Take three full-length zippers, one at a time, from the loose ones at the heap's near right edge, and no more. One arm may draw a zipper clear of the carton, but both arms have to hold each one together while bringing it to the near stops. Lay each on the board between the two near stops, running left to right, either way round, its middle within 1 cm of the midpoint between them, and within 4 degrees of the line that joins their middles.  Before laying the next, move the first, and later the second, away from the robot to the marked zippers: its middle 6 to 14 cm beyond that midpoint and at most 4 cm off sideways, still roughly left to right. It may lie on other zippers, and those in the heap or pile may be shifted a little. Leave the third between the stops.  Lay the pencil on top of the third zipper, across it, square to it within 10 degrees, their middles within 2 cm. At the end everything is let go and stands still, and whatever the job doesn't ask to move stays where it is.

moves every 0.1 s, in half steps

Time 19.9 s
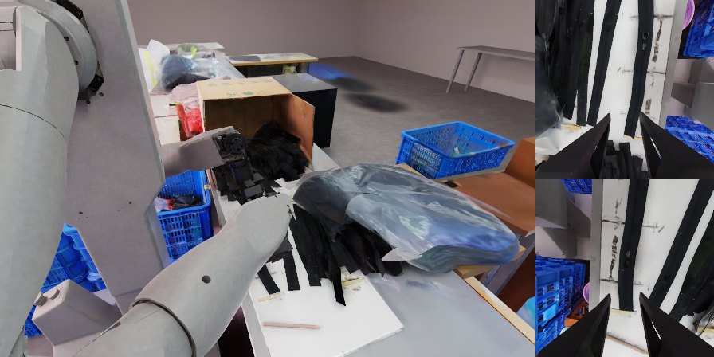C533 R496647371489597522591501541042e456576263 L487636415524595481408515464043e377625447

R479502568507510502500 L494446539507502480500
R481500567507510502500 L499446550509502479500
R479502568507508502500 L500446556509500479500
R482502563509508502500e484554542 L499452550507500481500
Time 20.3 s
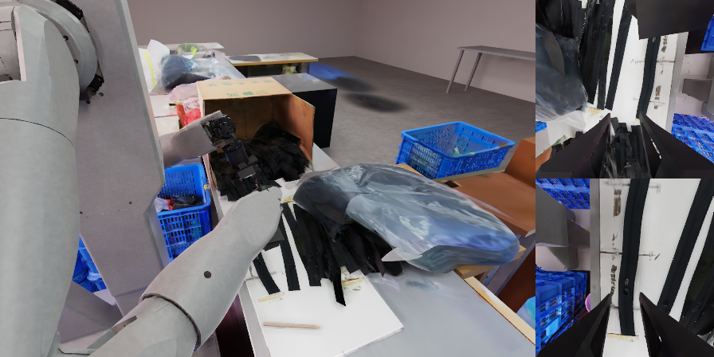C533 R492648383488596527593501537042e454585269 L488625424537592485411531466043e373624452

R489500542506506500500e483542529 L496468530505500488500
R488500534502506501500 L496476524504500491500
R487502528501506502500 L498476523506500490500
R491502529 L498476525506500490500
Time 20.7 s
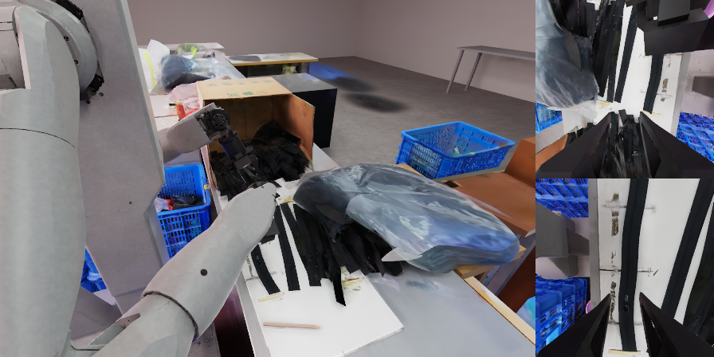C533 R489649389488595529594501534042e452591274 L487621428543589487413537467043e372624455

R495500528504504501500 L499478521504500491500
R499498521e485524521 L498484517502500493500
R498500515e482524519 L497488513501502496500
R494502516501504502500 L497490511501500496500
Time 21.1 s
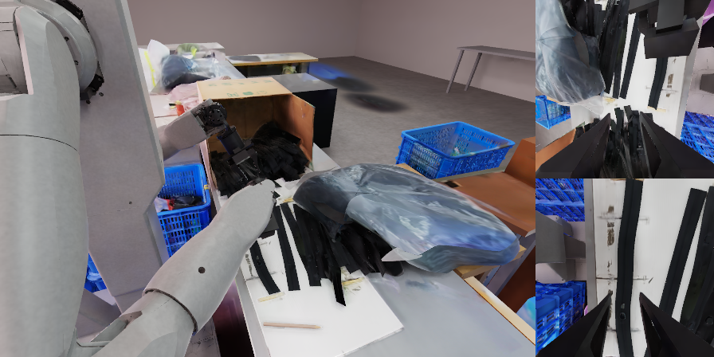C533 R490648393490594531594499533042e450595277 L488617431547587489415542468043e370623458

R490504515 L499488513503500495500
R495502514500504500500 L497488511503500495500e496496524
R497500511 L499490513e499496527
R500500508e486514510 L499494511
